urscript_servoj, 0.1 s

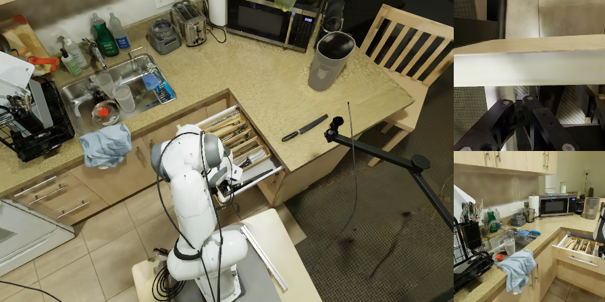R joints -6 39 -13 -140 45 167 25, 338 -193 -118, -13 4 -99, 99 8 -12, 46. Camera -143 -4 1306, 42 -18 -89, -39 -92 0
servoj([-0.1099, 0.6853, -0.2292, -2.4501, 0.7856, 2.9212, 0.4366])
rq_move(122)

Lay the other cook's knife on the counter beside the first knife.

servoj([-0.1440, 0.7040, -0.1994, -2.4364, 0.7956, 2.9482, 0.3937])
rq_move(121)
